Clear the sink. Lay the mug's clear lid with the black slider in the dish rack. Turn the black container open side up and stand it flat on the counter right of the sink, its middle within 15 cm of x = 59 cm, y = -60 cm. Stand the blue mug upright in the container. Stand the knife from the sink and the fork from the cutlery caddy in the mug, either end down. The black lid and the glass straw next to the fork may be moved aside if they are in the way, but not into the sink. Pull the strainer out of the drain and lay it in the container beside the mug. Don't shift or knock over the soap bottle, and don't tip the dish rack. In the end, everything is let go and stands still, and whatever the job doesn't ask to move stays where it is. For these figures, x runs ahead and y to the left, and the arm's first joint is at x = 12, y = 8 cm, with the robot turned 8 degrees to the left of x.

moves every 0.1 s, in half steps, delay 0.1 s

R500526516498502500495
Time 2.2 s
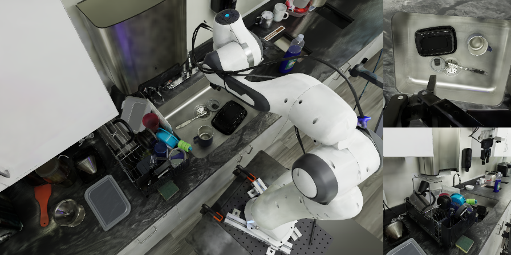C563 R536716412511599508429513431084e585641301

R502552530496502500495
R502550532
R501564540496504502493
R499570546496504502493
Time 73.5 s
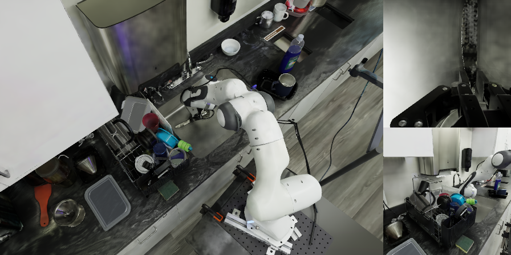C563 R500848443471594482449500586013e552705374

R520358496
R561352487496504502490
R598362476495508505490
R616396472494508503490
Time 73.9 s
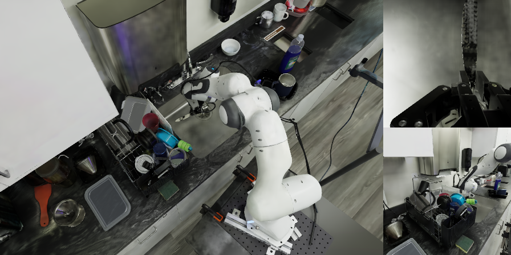C563 R502833446471594483449500586013e554696372

R618422472494508503490
R606440473496506502490
R570458476
R575446485501502494490
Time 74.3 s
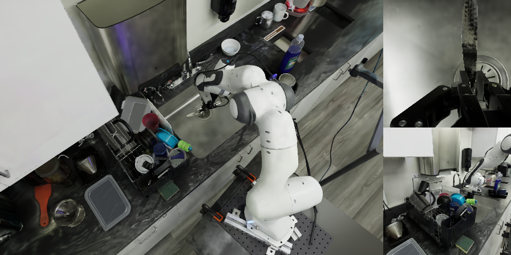C563 R522822446471594482455503589013e562684369

R590430493505502487490
R609410503507502477490
R622394508506502469490
R620386510508502465490
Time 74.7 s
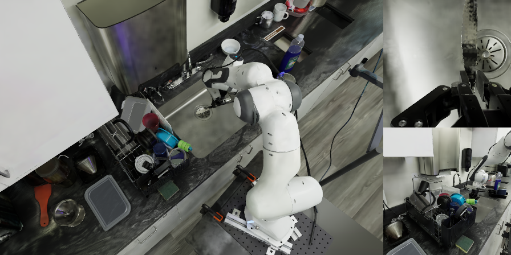C563 R535815449479596484456505590013e563678366

R616386510510504463490
R612390511511504460490
R610396511511504458490
R610400511511504458490
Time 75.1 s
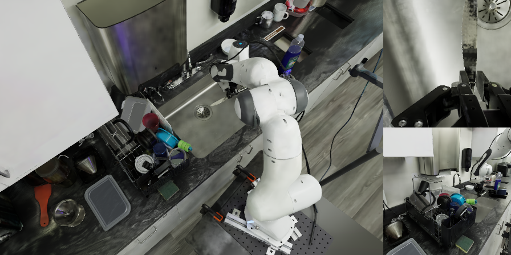C563 R554799454500599490459509591013e563670360

R610404513511504460490
R613406515513506460490
R613408517513506460490
R615410517515506460490
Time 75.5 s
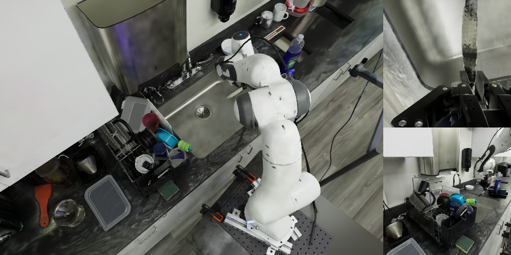C563 R573785459523597496465512593013e561665355

R613412519518508462490
R613414519518508462490
R613416519518508462490
R613418521520508461490
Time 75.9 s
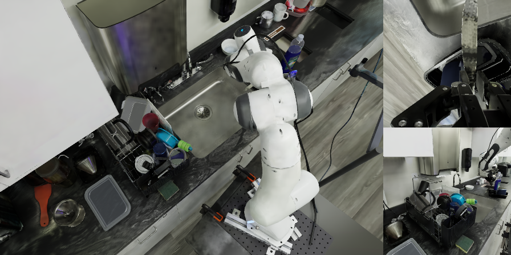C563 R596769464548588504474509596013e561663352

R611420523520508461490
R597434523518506468490
R579450523515502476490
R561468521512500482490
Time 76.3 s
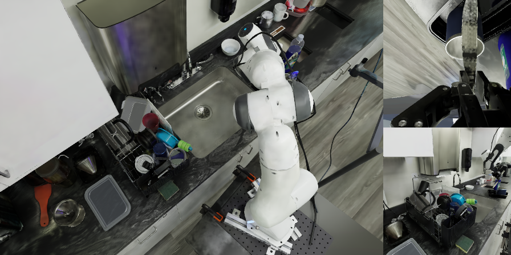C563 R613758467563577508482505598013e560662351

R547480523510498485490
R529492521507496491490
R521500522505494493490
R518506520502492498490
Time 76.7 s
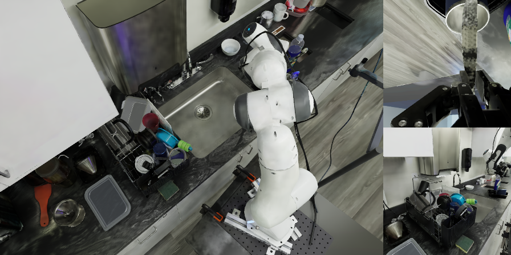C563 R622752468570571510485501599013e560662351

R518508520502492498490
R516508518500492500490
R514510518500492500490
R514510518500492500490
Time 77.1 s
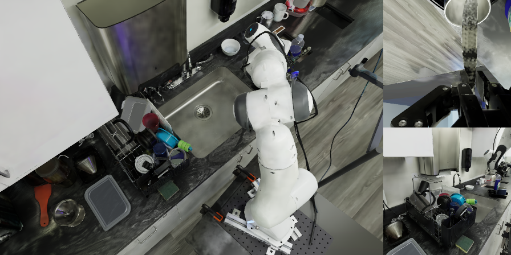C563 R625752468571569510485501599013e560663352

R516510518500492502490
R516510520500492502490
R512512519500492502490
R506512517500490502490
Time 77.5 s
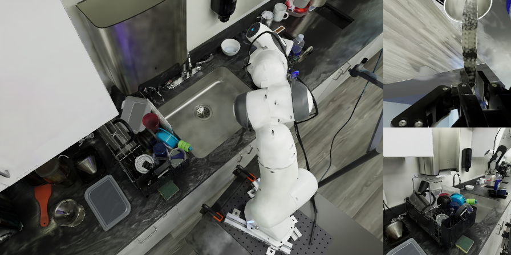C563 R628751469572569510486500599013e560663352

R500514516498490502490
R498514514498490502490
R498514514498492502490
R498514514498492504490
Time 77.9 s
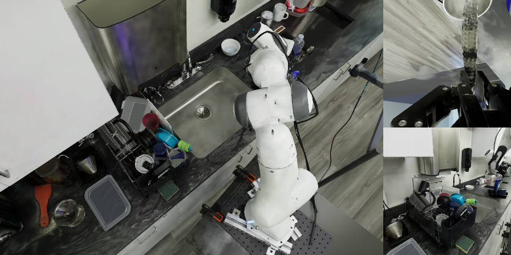C563 R628751470572568511485500599013e560663353

R497512512498492502490
R499510508496494502490
R496506504496496502490
R496502502
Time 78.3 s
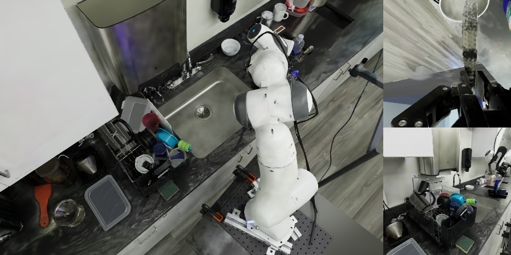C563 R629753471572569512483500599013e561664353

R496500500
hold
hold
R498500496
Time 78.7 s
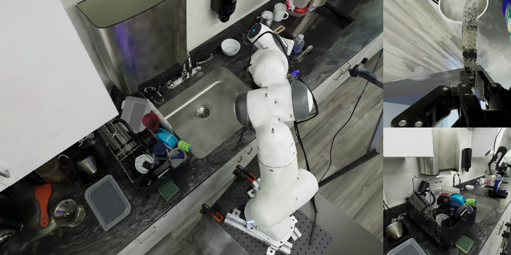C563 R628753471571569513482501598013e561664354

hold
hold
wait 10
R522500501
R545502505
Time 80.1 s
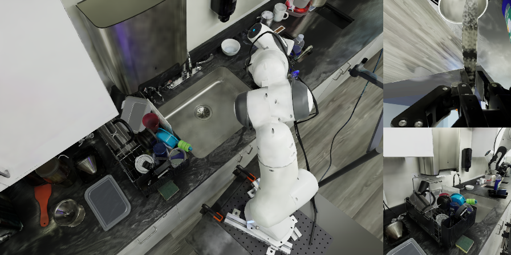C563 R628753471571569513482500598013e561664354

R568510510
R583516518
R572540526
R558562529
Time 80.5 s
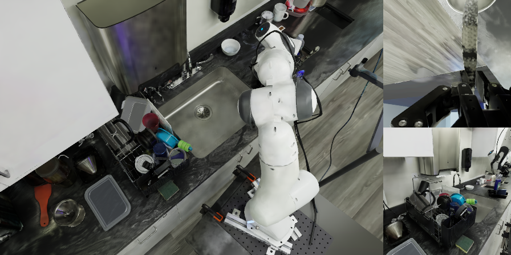C563 R639753470570570511484501599013e564665356

R527584527
R505598526504496496490
R489602523504496496490
R484602520506498497490
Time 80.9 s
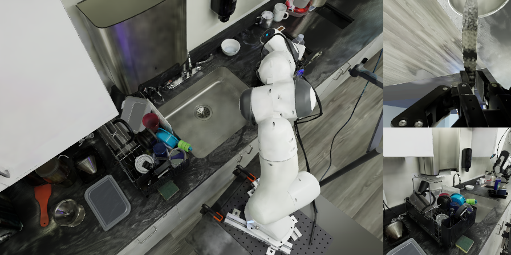C563 R642763471570571511483502598013e565669360

R484592516506500497490
R486582514506500497490
R487570512506500497490
R485562512508500497490
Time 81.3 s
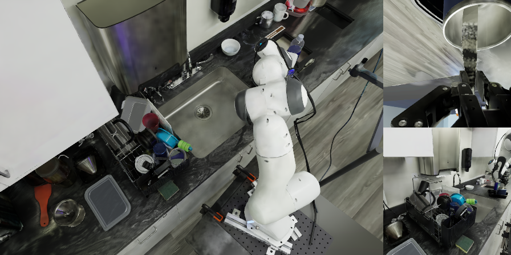C563 R639776471570571511482503598013e563675364

R489544513508500497490
R493530513508500497490
R497518512506500497523
R499512512506500497523
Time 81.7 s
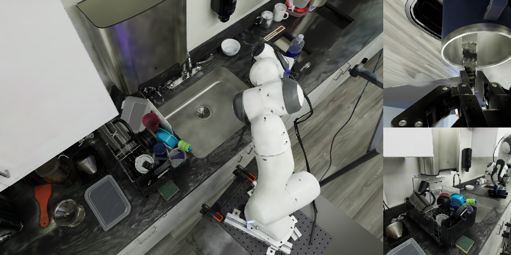C563 R637782471570571511482503598013e562677365

R499510512506500497523
R499512512506500497515
R479490507506500497506
R458468503506500497500
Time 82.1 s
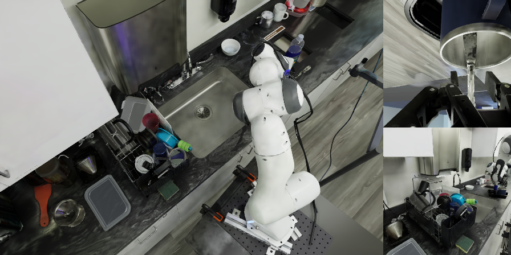C563 R637782471570571511482502598036e561677365

R435456498506500499500
R420448489504504504500
R413448478503506506500
R440464473503506506500
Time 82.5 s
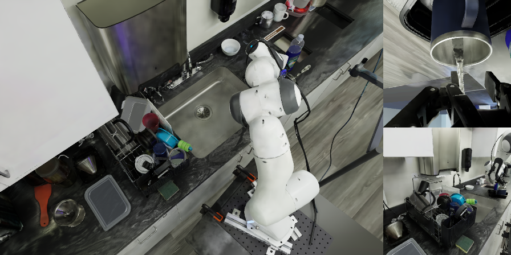C563 R627777474569571514481500598035e559675363

R440492471501508512500
R436518469502512518500
R424534471503514522500
R439528475502512518500
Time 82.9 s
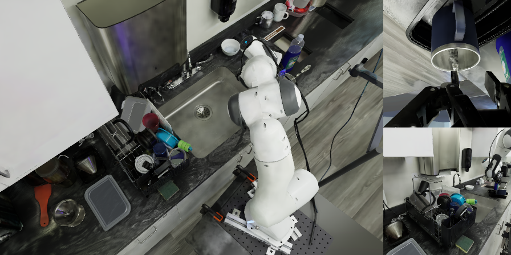C563 R616776472564576513484497599035e557672359

R435532476502512518500
R433536476502512520500
R423542475503514524500
R441534477502512518500
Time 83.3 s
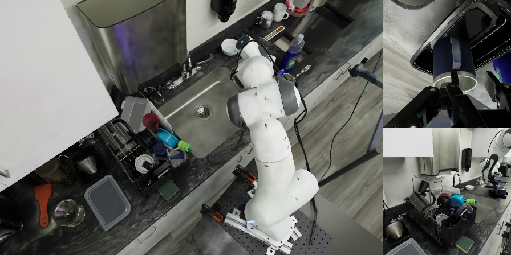C563 R606780471557581511488494599035e556672359

R441536477502514520500
R439540475500514520500
R428546474501516524500
R447536478500514518500
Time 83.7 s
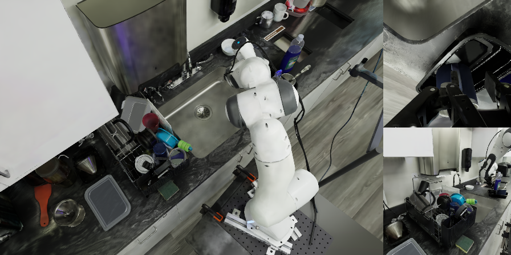C563 R595786470549587510493492599035e555672359

R445538478500514518500
R443542479500514520500
R433550478501516522500
R449540480500514516500
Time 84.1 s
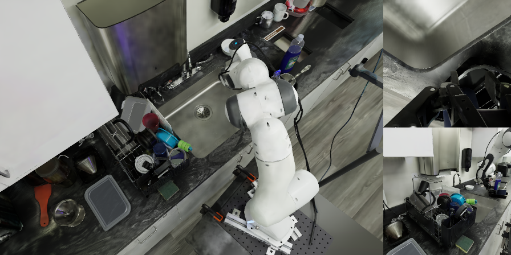C563 R585792468540591508499492600035e555672360

R450544482500514516500
R446550482500514518500
R437560481500516520500
R454552487502514514500
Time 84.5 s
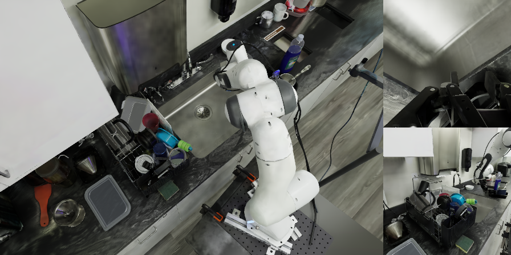C563 R573797465529595505505493600035e555673360

R452556490502514514500
R446558490504514516500
R437564491502514518500
R455554493504512514500
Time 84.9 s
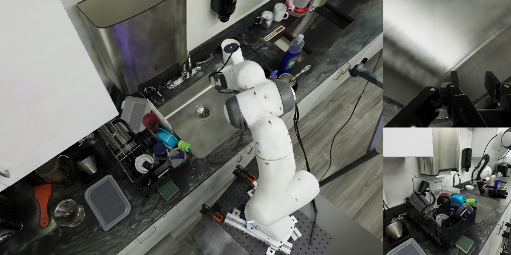C563 R564803463522597503510494599035e555675361

R453556493501512512500
R449560494504514514500
R439566493502514516500
R453556497503512512500
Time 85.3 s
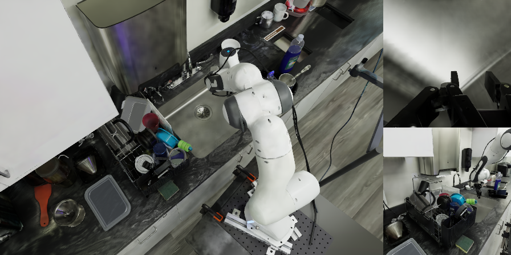C563 R553810461513599503515495599035e554677362

R453558497501512512500
R447560498501512512500
R437566499502514514500
R454558501503512510500
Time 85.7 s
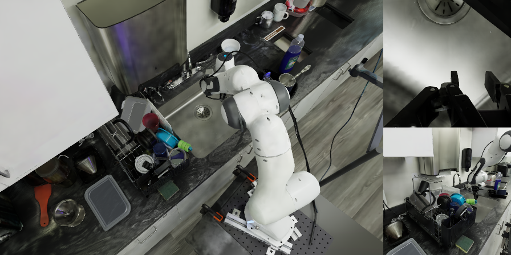C563 R544815460507600502518497598035e553680364

R452562502503512510500
R450564500501512512500
R439570499502514514500
R456560501501512510500
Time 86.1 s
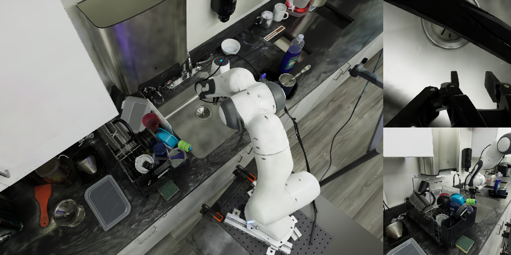C563 R533823458499600502521498598035e551684366

R458566501501512508500
R456574501501512508500
R448584502501512510500
R462572502503510508500
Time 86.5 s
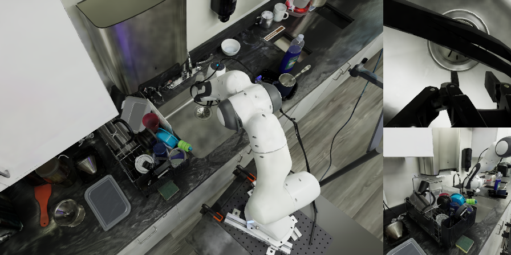C563 R524830457493600502524500597035e550689368

R474584505502508504500
R485590508502508502500
R489592509500508502500
R491590511500508502500
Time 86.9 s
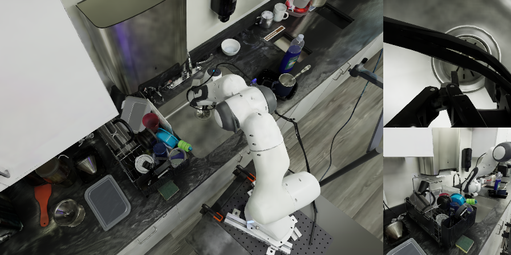C563 R520837456491600503525500597035e548695370

R495570511502508502500
R499562512502508500500
R503554510502506500500
R503550508502506500500
